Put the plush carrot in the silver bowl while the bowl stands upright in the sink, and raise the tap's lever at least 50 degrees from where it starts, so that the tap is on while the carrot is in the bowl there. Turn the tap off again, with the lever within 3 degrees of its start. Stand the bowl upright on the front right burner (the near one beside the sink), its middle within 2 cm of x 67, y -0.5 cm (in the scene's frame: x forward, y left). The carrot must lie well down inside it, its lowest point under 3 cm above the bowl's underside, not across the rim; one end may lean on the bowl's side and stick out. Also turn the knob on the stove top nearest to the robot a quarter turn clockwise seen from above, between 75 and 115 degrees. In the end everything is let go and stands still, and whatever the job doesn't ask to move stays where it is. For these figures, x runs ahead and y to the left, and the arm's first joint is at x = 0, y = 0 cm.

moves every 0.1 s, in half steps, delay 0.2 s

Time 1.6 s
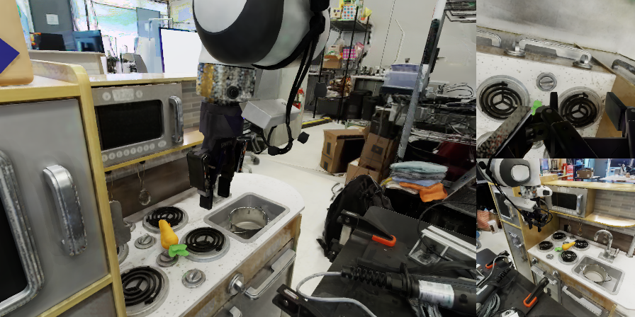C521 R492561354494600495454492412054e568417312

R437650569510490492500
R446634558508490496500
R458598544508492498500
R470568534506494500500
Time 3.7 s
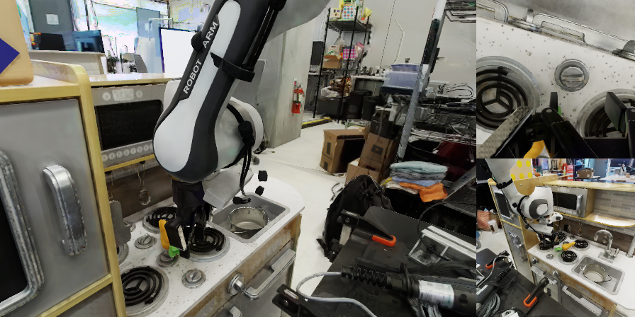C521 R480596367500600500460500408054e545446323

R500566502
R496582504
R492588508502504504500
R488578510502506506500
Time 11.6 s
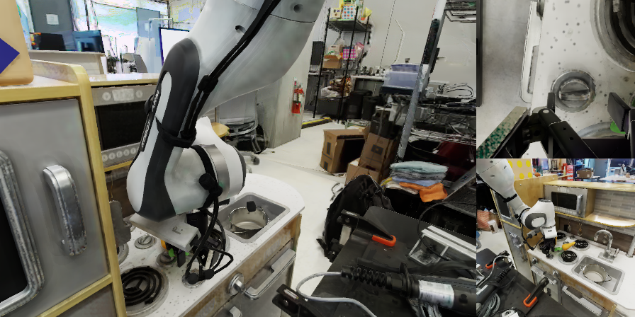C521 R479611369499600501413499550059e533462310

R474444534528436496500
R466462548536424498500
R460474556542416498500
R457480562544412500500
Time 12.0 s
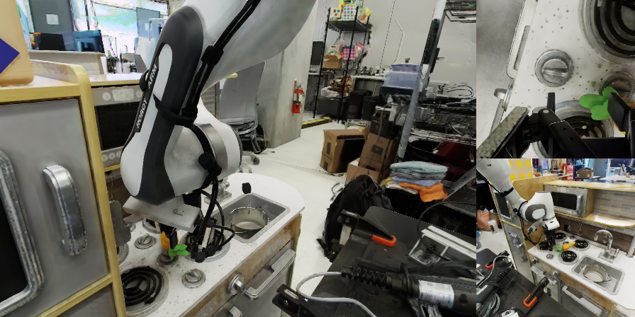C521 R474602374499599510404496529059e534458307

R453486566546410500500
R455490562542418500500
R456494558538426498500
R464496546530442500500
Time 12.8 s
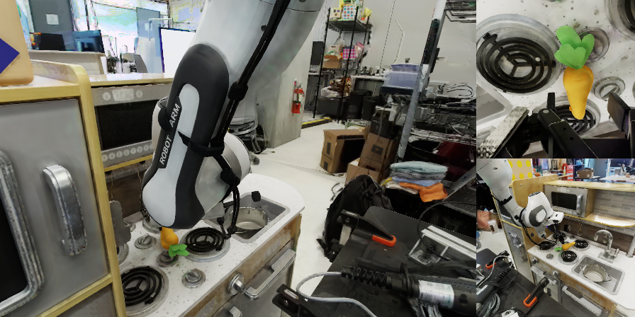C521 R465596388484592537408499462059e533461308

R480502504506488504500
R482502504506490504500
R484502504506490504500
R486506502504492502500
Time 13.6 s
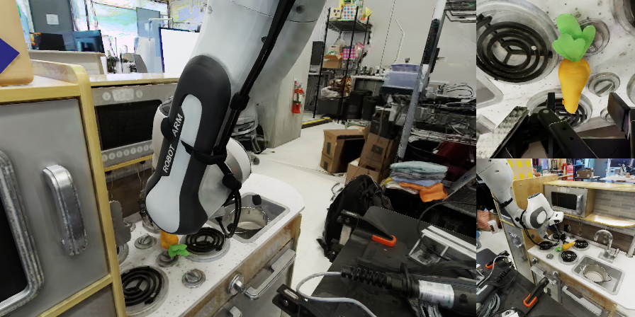C521 R462597390481590539411501455059e532463309

hold
hold
hold
hold
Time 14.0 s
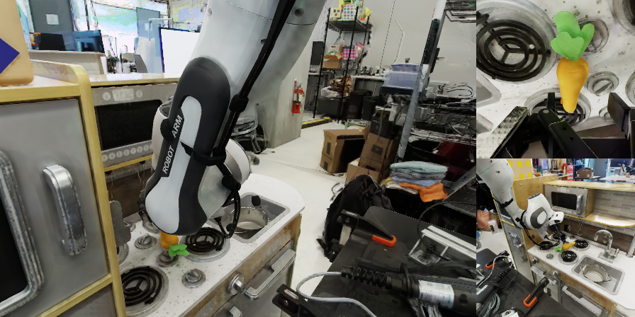C521 R462597390480590539411500454059e532463309

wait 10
R502508502
R500520506
R496542516500498500500
R492564528
R486580536500496500500
R478590542
R476586540
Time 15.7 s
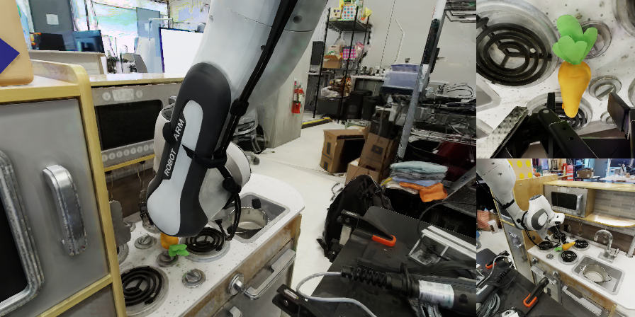C521 R462600391480590538411500454059e532466311

R472578534
R474560524
R476546516
R482532510
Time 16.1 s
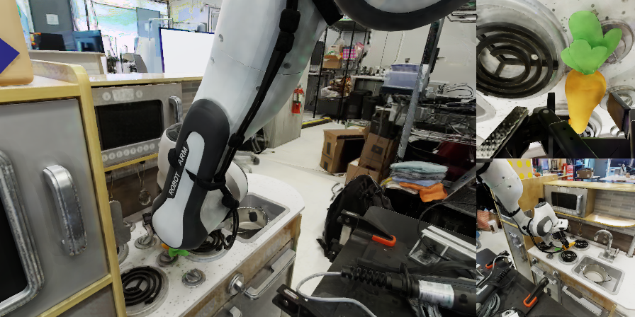C521 R461609396480590538411500454059e532475316

R486524506
R490520506
R492518504
R494518504
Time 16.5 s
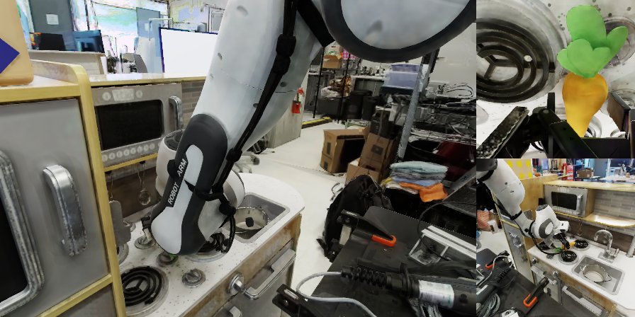C521 R459612397479590538412499453059e532479317

R496518502
R496516502
R496512502
R498508502
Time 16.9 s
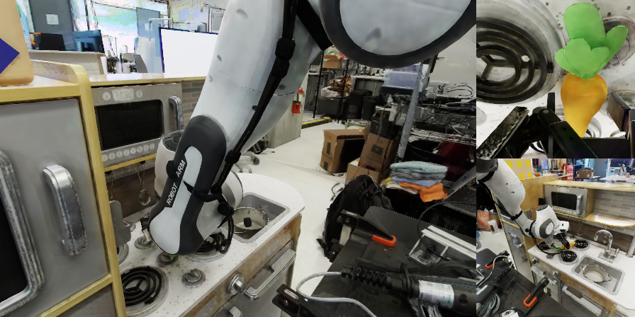C521 R459613397479590538412500453059e532480317

R500502502
hold
R504502502
R504500502
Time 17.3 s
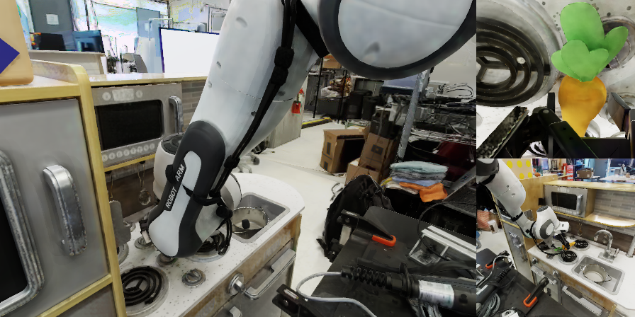C521 R458614397479590538412500452059e533482317

R504500502
R504500502
R504500500
R504500500
R504500500
R504500500502500500460
R504502500502500500460
R502502498500500500460
R498498496500500500460
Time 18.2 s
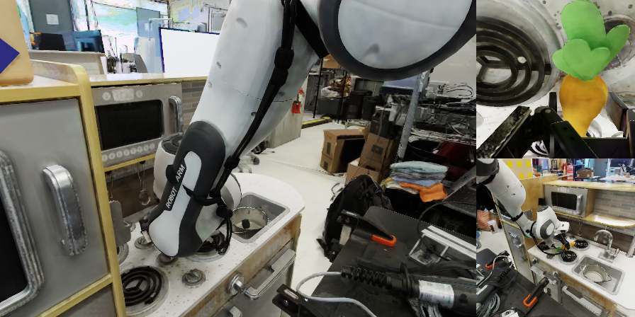C521 R458614398479590538412500453051e533482317

R496494496500500502465
R494494496500500502466
R496494498500500502466
R496494498500500500466
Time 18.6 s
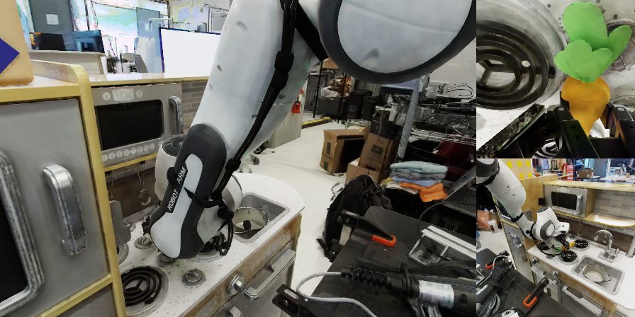C521 R459615398480590538412500453035e533483317

R498494500
R498494500
R500496500
R500496500
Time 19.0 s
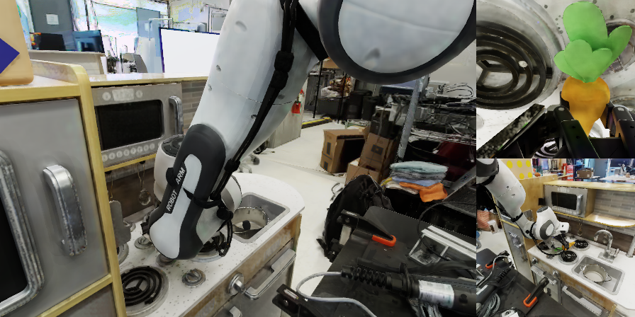C521 R459615397480590538412500453035e532483317

R500496500
hold
hold
hold
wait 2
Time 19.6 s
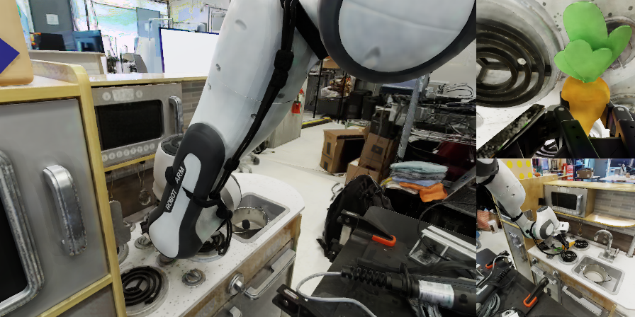C521 R458614397480590539412500453035e532482316

hold
R504492500
R504482500
R504460500
R506440498
R528430500494506498490
R550426500488512498490
R590440503478524498490
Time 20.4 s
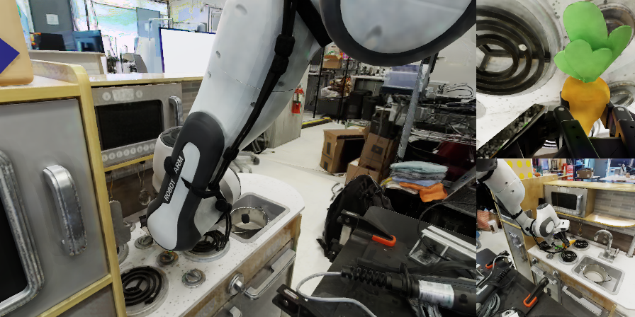C521 R458609398479590539411499454035e533478317

R620456505468534498490
R650476509458544498490
R664490511452552500490
R658494527448556500490
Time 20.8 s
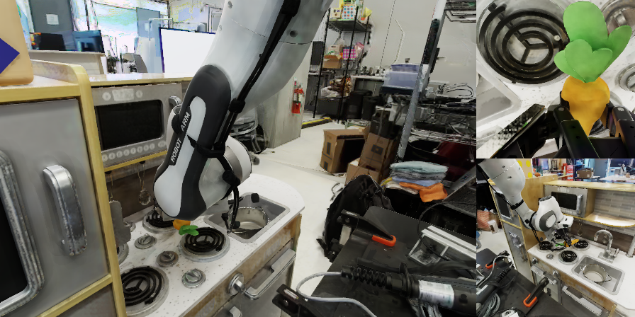C521 R470602401485593533405497468035e536466320

R646496541446560502490
R621496569446562504490
R599496591444566504490
R567500603450564506490
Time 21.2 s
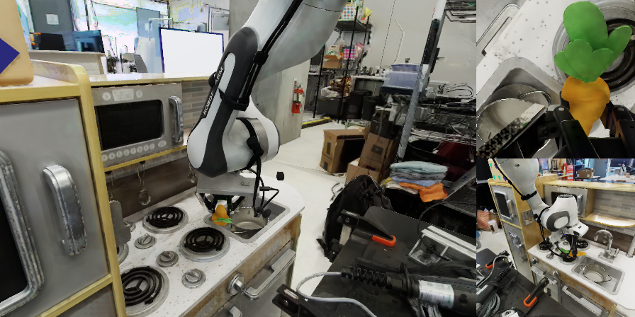C521 R496602407495599512400495500035e545458332

R545506612456560506490
R521518594468546504490
R505530576476534504490
R490536548486520502490
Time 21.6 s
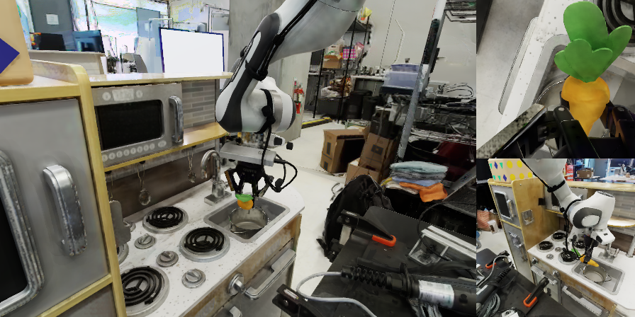C521 R511598420494599487405498532035e556459345

R480534530494512502490
R478528518498506502490
R480520514
R486516514
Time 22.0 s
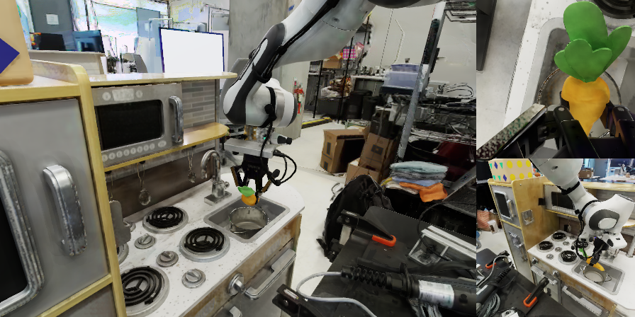C521 R513600426492598480409501542035e559466351

R490512516
R494512516
R496508512
R498504508
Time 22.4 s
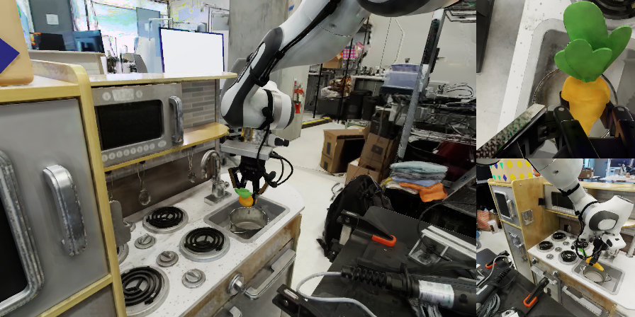C521 R511601426491598480410501543035e559469351

R498500504
hold
hold
hold
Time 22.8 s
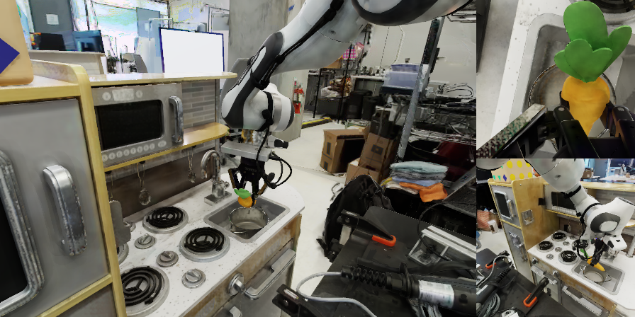C521 R511603428490598480410500544035e560471352

R502498496
R504498498
R504498498
R504498498
R504498498
R504498498
R504498498
R504498498
R504498498
R504498498
R504498498
R504498498
R504498498
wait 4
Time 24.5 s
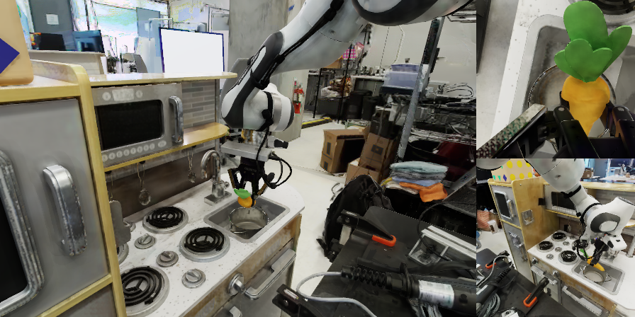C521 R511603427490597480410500544035e560471352

hold
hold
hold
hold
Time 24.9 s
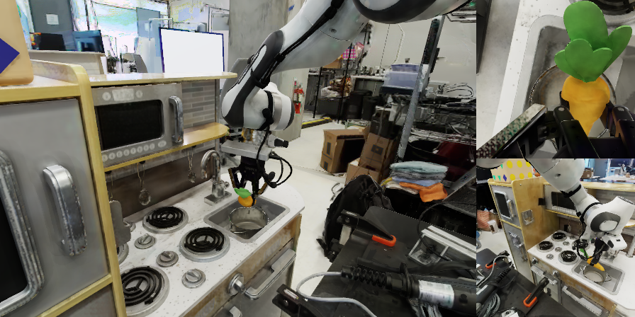C521 R511602427490597480410500543035e560471352

R498512502
R498524504
R498548506
R498572508
R496592510
R492602516
R488598522504502504490
R484588524506502504490
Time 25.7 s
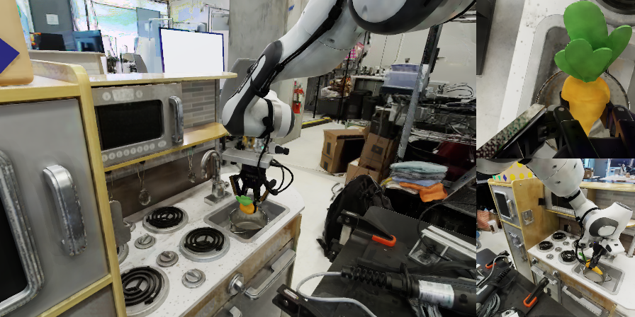C521 R513609425492597478410503543035e560475352

R482566526506502506490
R480548526504502506490
R480532524504504506490
R482522524504504506490
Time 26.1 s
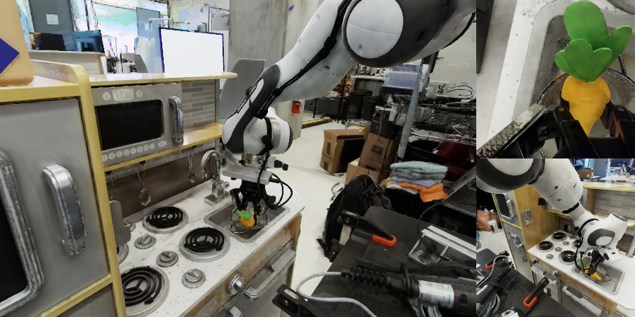C521 R513619425494597479409503542035e560484353

R484516520502504506490
R486516516502504506490
R486516514502504506490
R488516512502502506490
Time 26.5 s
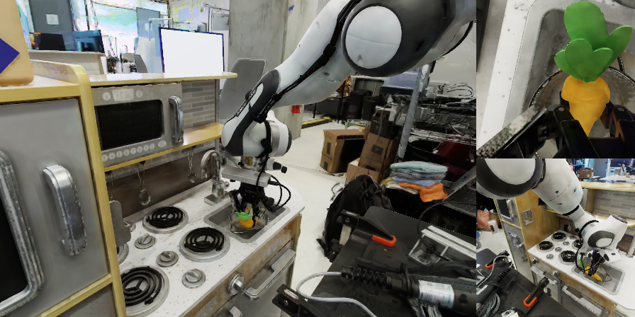C521 R513620426493598479409502542035e560486353

R488514512
R490510514
R490504512
R492500508
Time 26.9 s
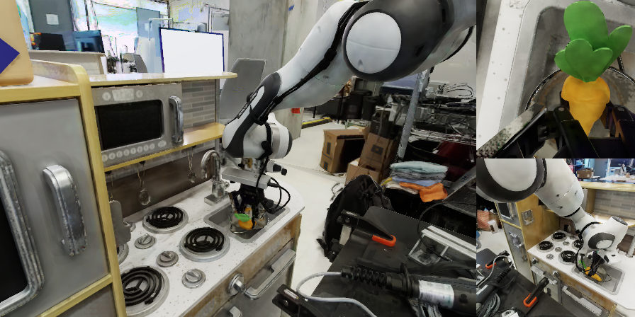C521 R512622427491597479410501543035e561488353

R496496504
R498496500
hold
R502498496
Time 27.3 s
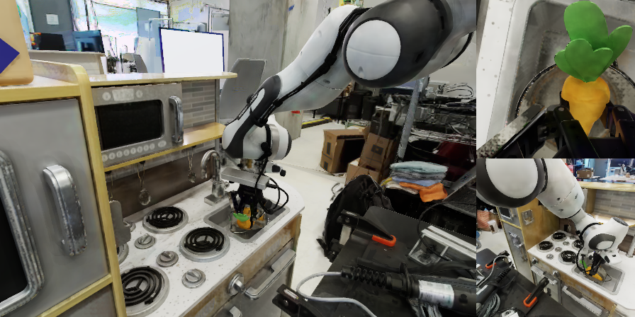C521 R511623428490598481410499544035e561490354

R502498496
R502498496
R502498496
R502498496
R502498496
R502498496
R502498496
R502498496
R502498498
R502496500
R502496500
R502496500
R502496500500500498516
R502498500500500498516
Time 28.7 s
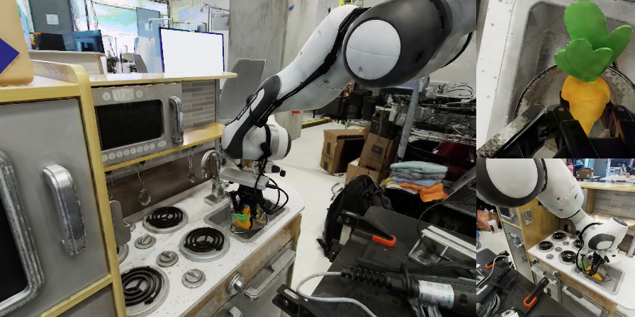C521 R511623428490598481410500543035e561490353

R502498500500500498516
R504500500500500498509
hold
hold
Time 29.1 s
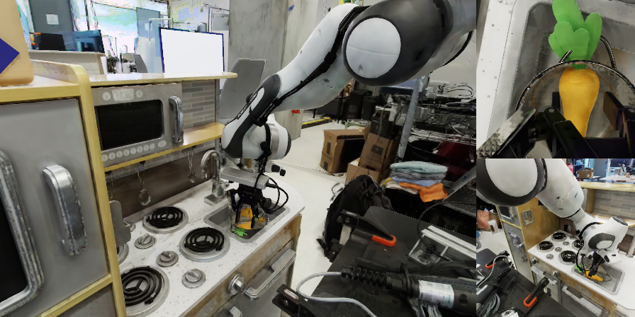C521 R511622428490598481410499543050e561489353

hold
hold
hold
hold
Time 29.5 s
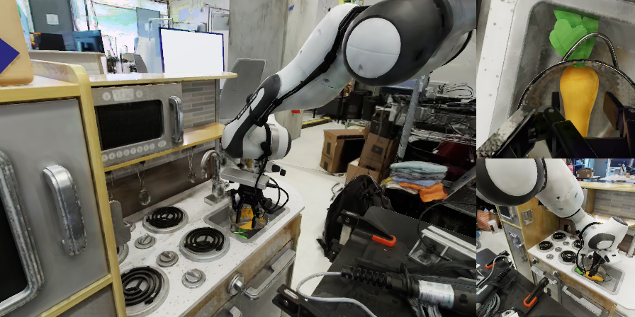C521 R511622428491598481410500543051e561489353

hold
R500490498
R500480498
R500452498
R500430498
R498408504500502502500
R498396506502504504500
R496408520508510510500
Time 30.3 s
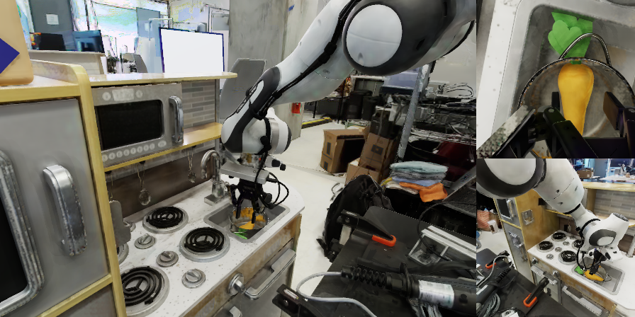C521 R511617429491598482410500543051e560484353

R494424532514514514500
R490452552524520520500
R485474564530524526500
R481488574532524530500
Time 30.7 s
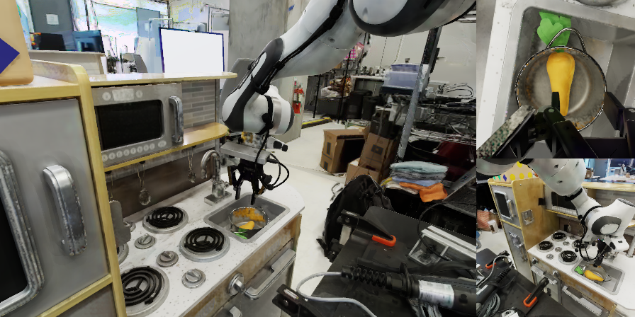C521 R510603434487598488412494547051e560473353

R477494578534524532500
R475492584534524534500
R475492590536524534500
R475494594536524534500
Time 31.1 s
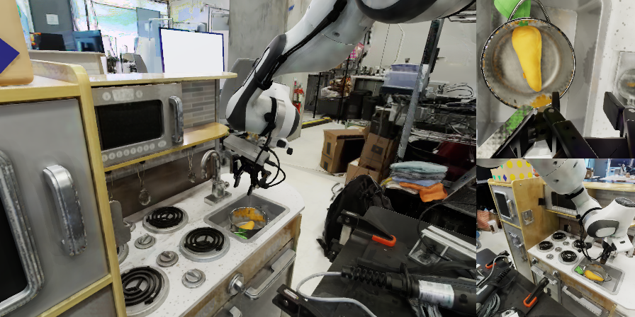C521 R507600446475597507420475555051e562471353

R475500598536524534500
R473510598534522530500
R471518598532520528500
R471532588526516522500
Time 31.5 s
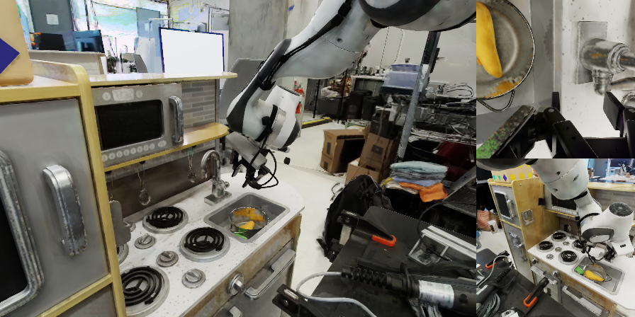C521 R504598457464589527432455557051e565474356

R471540578520514518500
R479536562514510514500
R480536552510508512500
R480532542508508510500
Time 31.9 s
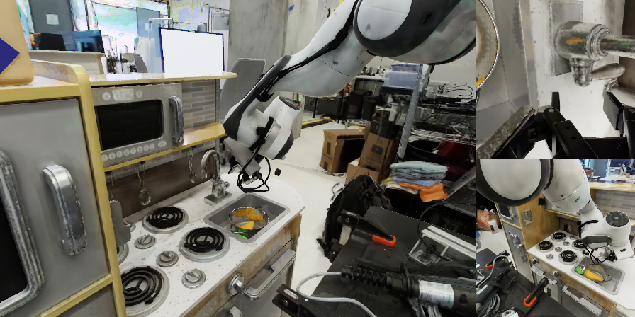C521 R501600465460583538438445556051e566485357

R480530536506506508500
R484524528506504506500
R486522524504502504500
R488522522
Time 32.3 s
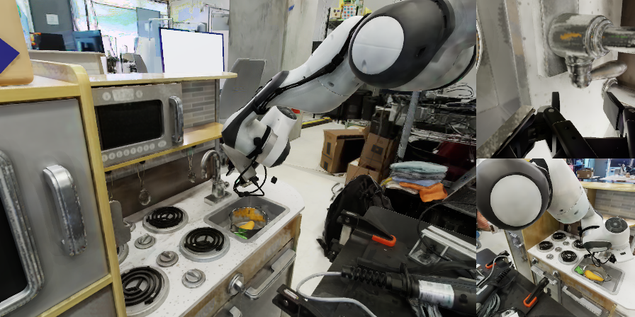C521 R499604469458581541441442556051e566494356

R490522520
R492522518
R492524516
R494520514
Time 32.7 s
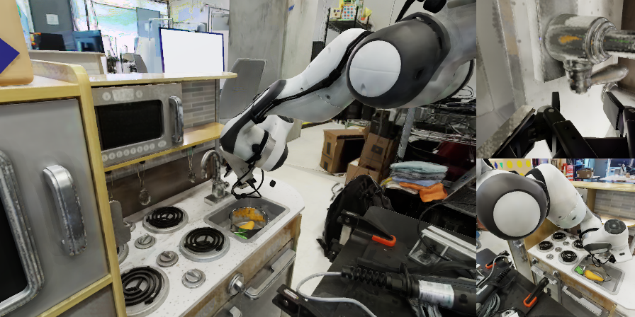C521 R497606470459581542442441556051e565500354

R496518514
R498514512
R500510512
R500508510
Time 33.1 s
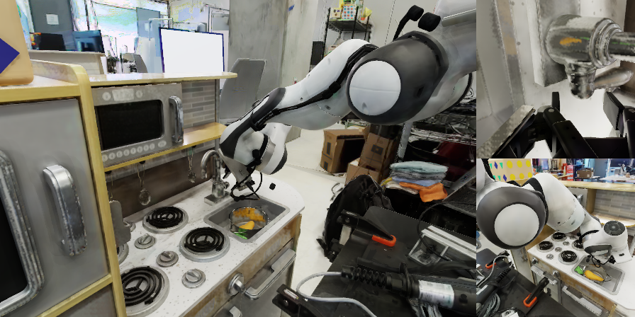C521 R496608471459581542442441556051e565505353

R502508510
R500502512
R498494512
R494484514
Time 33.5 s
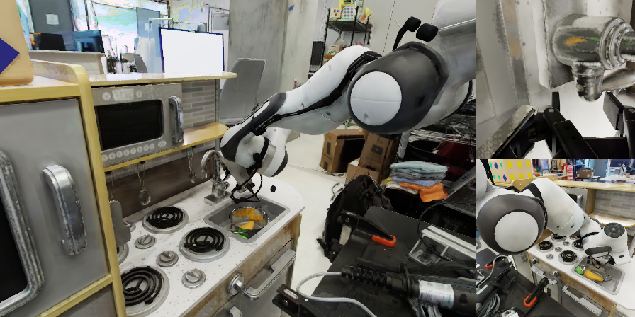C521 R497611471459581542442441556051e566508352

R494480514
R496482512
R498490506
hold
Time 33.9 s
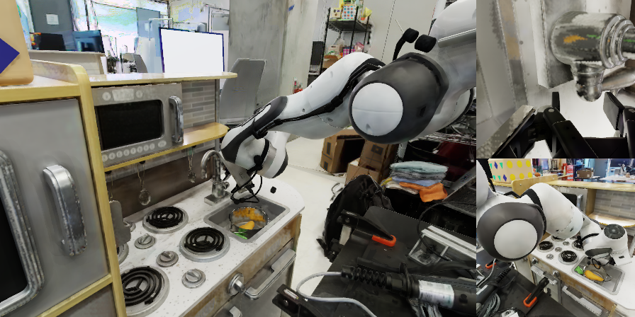C521 R496610472458580543443440556051e567511352

R502504496
R502504496
R502504496
hold
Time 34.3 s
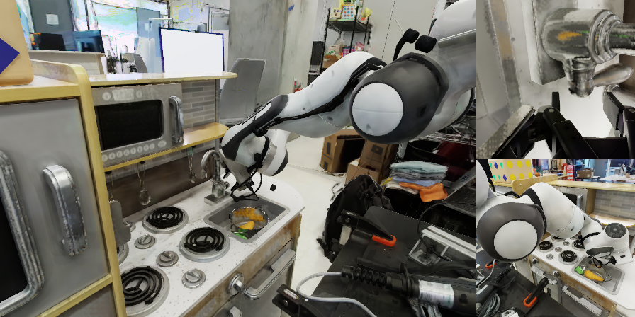C521 R496609473457580543443439555051e567511352

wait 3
R496504500500500500493
R492508502500500502493
R492508502
R492506502
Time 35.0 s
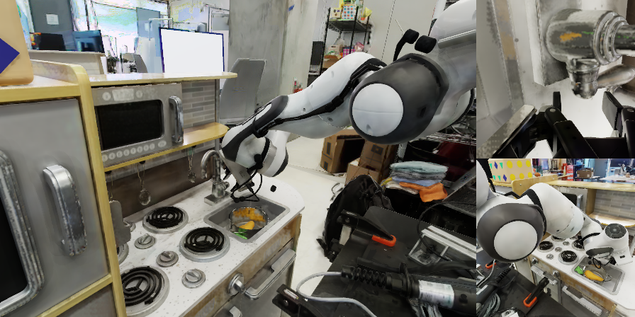C521 R496610472457580542443440556046e567511352

R490506498
R486504494
R478504486
R470504476
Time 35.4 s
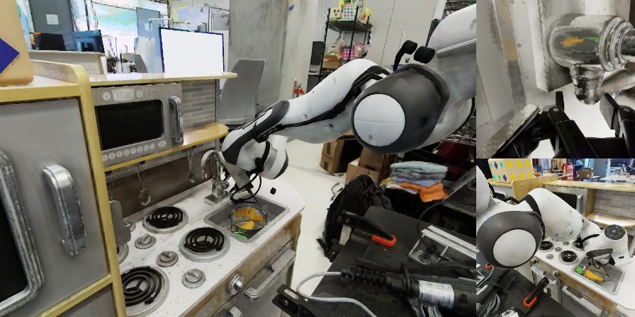C521 R495611472457580542443440556043e568514351

R458506462
R448508448
R446508446
R446508446494496500500
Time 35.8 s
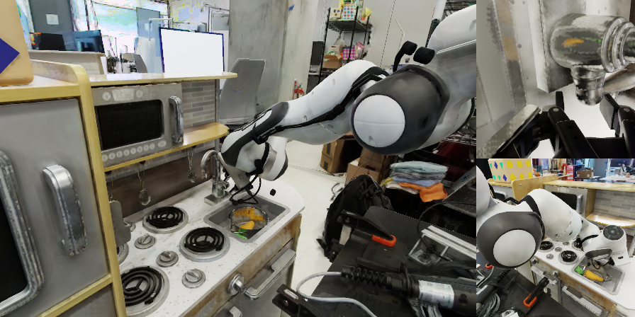C521 R495611472458579544444439556043e568514351

R446510446492494500500
R446506446490492502500
R446502446490492502500e480458504
R448500444488490504500
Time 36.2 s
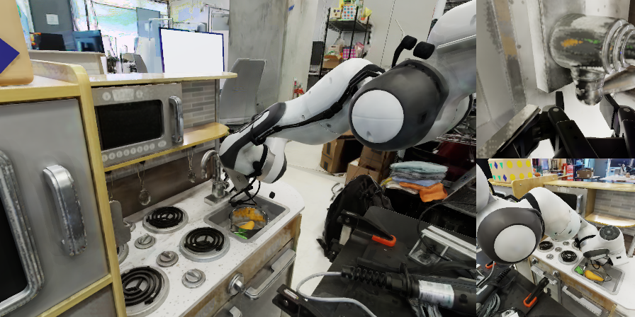C521 R496611472459578546444438555043e567513351

R448496444486486506500
R448494442486486510500
R449494440486486510500
R449494440484492516500
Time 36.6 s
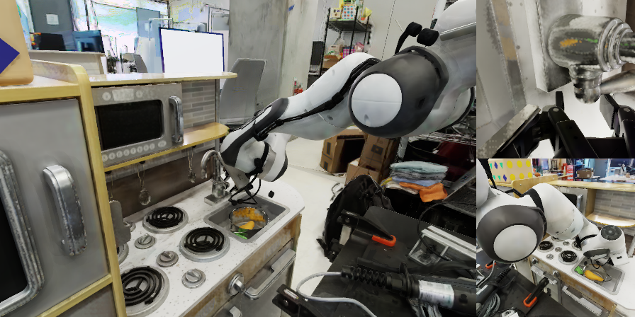C521 R496610471457578545446438557043e567510353

R449494438482498520500
R449494436480502524500
R449494434478502526500
R451494434480504526500
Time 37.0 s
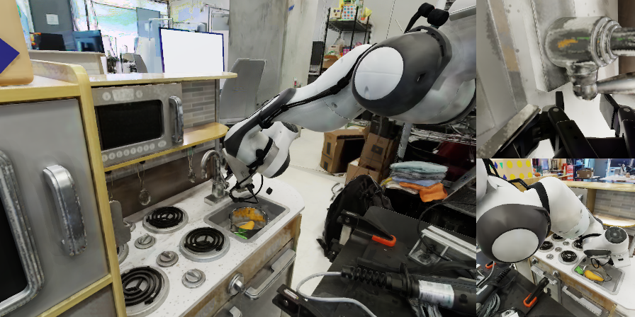C521 R496609470452577542452437561043e570505356

R451494434482504524500
R453494436488500518500
R455496436494496514500
R457496438496492510500
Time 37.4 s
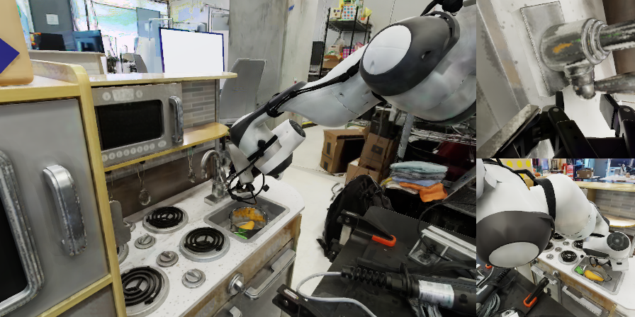C521 R497608469445573541464436568043e574502359

R457496438498490510500
R453496440496488506500
R450496444496488506500e494476502
R448498446496490504500
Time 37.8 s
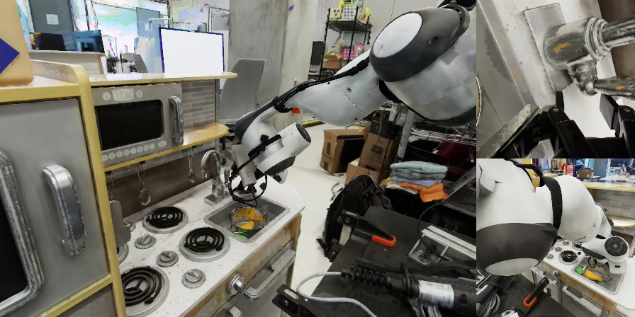C521 R498608467443570542469434568043e578501361

R446498446496490502500
R446498448496488502500
R444498448496488502500
R444498448496488502500
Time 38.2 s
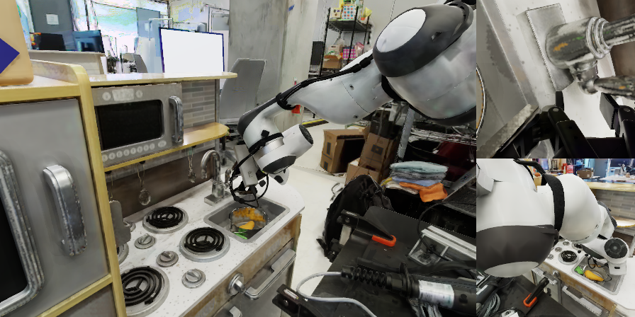C521 R499608467442570542470433568044e579500361

R444498448496490502500
R440500453494490498500
R436500455492490496500
R432502459492486490500
R428504463494480486500
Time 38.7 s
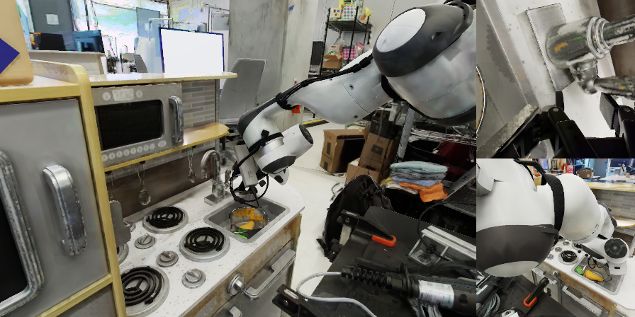C521 R499608467442570542469433568044e578500361

R430508467500474478500
R432512469506470472500
R432516467510472470500
R434520467510474470500
